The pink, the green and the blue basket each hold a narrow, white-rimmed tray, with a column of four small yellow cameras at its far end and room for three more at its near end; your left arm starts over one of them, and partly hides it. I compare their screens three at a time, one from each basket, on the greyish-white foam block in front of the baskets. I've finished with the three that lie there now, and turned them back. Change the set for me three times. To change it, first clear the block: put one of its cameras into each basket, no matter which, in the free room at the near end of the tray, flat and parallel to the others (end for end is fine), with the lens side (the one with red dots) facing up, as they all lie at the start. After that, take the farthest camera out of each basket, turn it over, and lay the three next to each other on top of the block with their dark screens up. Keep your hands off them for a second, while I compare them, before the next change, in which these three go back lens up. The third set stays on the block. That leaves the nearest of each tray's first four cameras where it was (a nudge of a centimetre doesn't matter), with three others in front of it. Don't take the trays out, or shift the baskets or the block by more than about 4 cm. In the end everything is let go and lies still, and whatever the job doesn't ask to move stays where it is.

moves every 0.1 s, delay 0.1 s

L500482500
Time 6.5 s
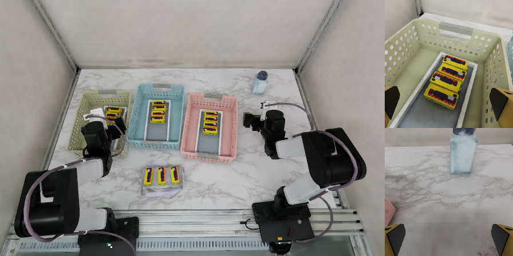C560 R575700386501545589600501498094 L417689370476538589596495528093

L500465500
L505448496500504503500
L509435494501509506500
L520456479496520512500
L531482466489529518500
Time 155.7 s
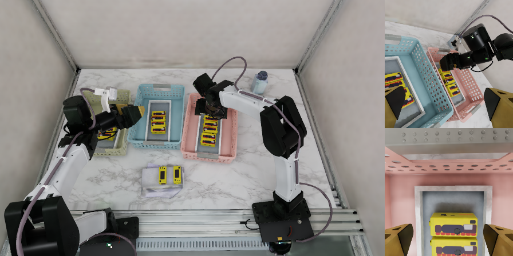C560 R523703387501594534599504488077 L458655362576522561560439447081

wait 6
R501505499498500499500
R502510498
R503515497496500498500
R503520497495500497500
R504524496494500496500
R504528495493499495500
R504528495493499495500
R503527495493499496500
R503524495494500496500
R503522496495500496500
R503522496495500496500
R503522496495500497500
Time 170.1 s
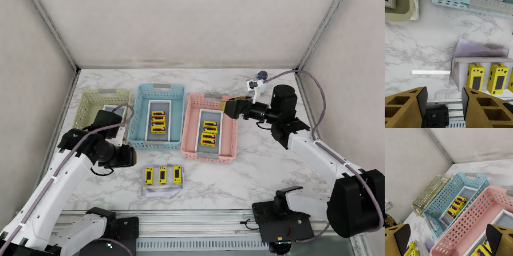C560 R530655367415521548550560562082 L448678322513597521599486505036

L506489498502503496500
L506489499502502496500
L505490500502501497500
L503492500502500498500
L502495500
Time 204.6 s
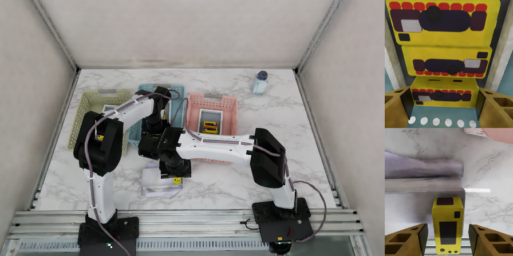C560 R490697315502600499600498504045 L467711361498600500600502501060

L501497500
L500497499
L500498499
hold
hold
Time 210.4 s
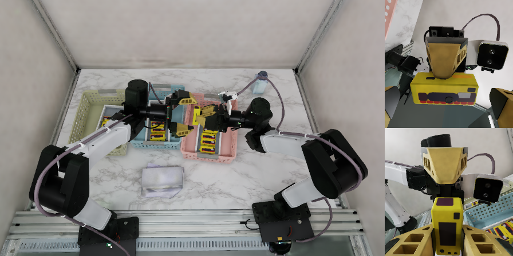C560 R505652350400492504500546589025 L506652350599511498511411545093

L500501501500500501460
R500500499501500500504 L500501501500500501460
L500501501500500501478
R500500499500500500490 L500500500500500500492
L500500501500500500492
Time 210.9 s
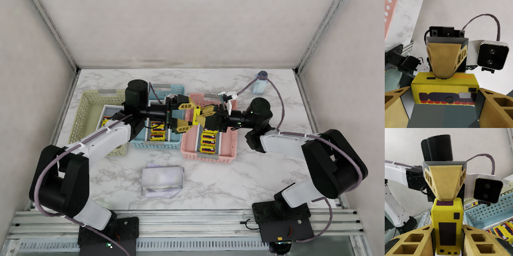C560 R505652351400492505501545589025 L506652350599511498511411545060

R500500500500500500504 L500500501500500501492
R500500500500500500527
R500500500500500500526
R500500500500500500516
L501497502
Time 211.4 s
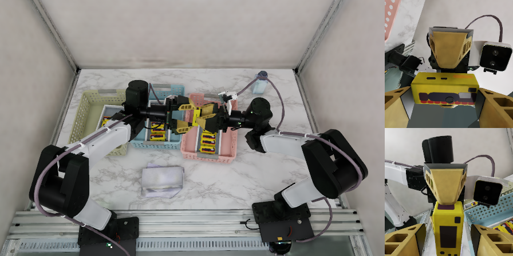C560 R505652351400492504501545589050 L506653350599512498512412546060

L501496502
L501496502
R515501499 L486495502
R529502499 L471496501
R531506502497504497528 L462499500502500505490
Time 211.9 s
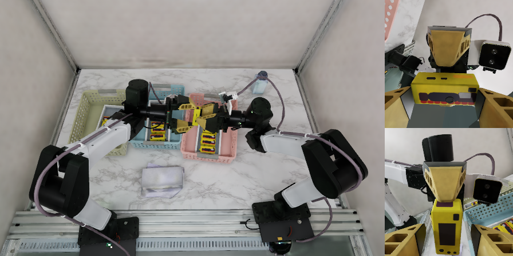C560 R507653351400493505501545589050 L505652350599512497512412546060

R524506501495507494528 L455501500505501509490
R513511507490514487514 L446510497510504521490
R508523516483521479500 L435524492511506531490
R508535530476530471500 L419545490511506543490
R508541539473536466500 L402563489510505554490
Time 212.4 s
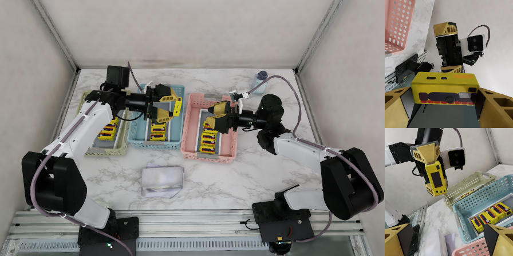C560 R514654354402505519519551584077 L489646355596526503524407529060

R511547541470540462500 L389568486511506562490
R517552539469542460500 L387564480511509564490
R521554539469543459500 L395559477510511561490
R525558539468545458500 L399555481509510559490
R527557535469544459500 L397547487513508558490
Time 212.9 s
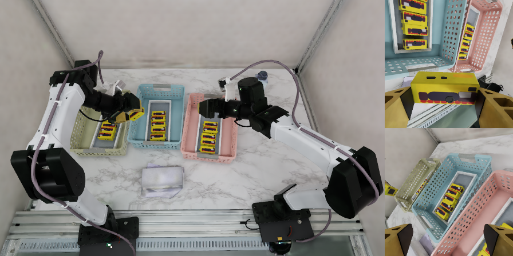C560 R513663370428552547570554547077 L452663358559579517579439507060

R530551530472543461500 L395542491515506557490
R530550521476536466500 L404539498515506552490
R530553512478530469500 L412537505513505546490
R527563501480521474500 L435545507504504533490
R522569494481513477500 L452553506496502522490
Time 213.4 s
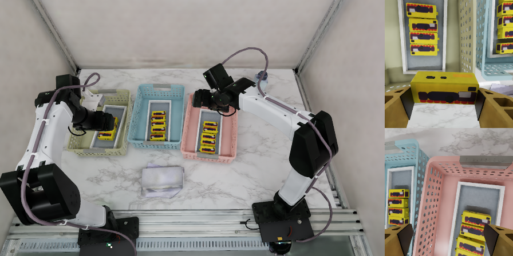C560 R517681382476586544596527500077 L420678355509595529599493493060

R517565491484508481500 L470562503487501512490
R511557493487505484500 L480574500480500504490
R507534496493504490500 L486563495482498502490
R504516498497503493500 L489544491487498501490
R504504500499503495500 L490522491493497502490
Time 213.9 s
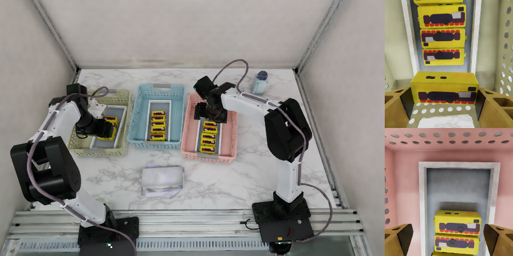C560 R522703380495596528599508490077 L413696358501599517599501488060

R504502500500503496500 L491516491495497502490
R505504499499503495500 L492516490494497502490
R505506497499503495500 L492516489494497502490
R504505498499502496500 L492516489494497502490
R503505498499501497500 L492516489494497502490
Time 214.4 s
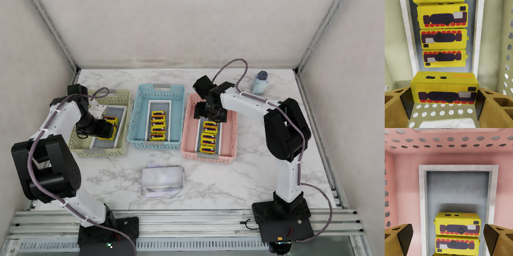C560 R522702380497596529599507489077 L413697358500599517599502487060

R503503499 L493516490494497501490
L496513491495498501490
L498507495497498500490
L500501498
hold
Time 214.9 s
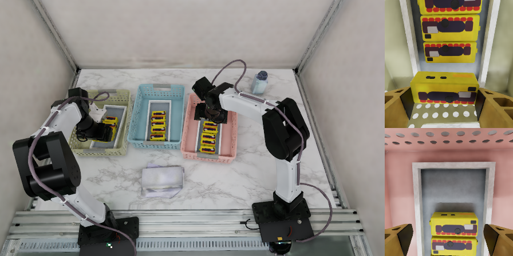C560 R522704380499596528599504488077 L411701355498599512599503489060

hold
R500503499499500500500 L501503499
R501507499498500499500 L501507497498499500490
R502511498497500498500 L501511496497499499490
R503515497496500497500 L501515495496499499490
R504516496496499497500 L501516495496498499490
R504515496496499497500 L501516495496498499490
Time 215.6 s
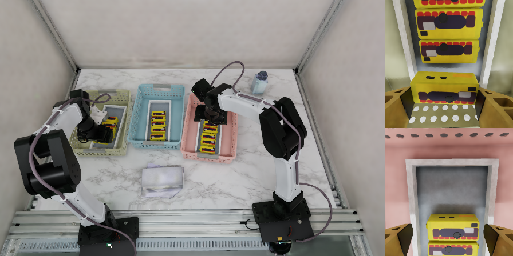C560 R523707379501597526599502488077 L411704354499600509599502489060

R503511496497499498500 L501515495497498500490
R503508497 L501515495497498500490
R502505497 L501510496
R502504498 L501506499
R502504498 L501502500
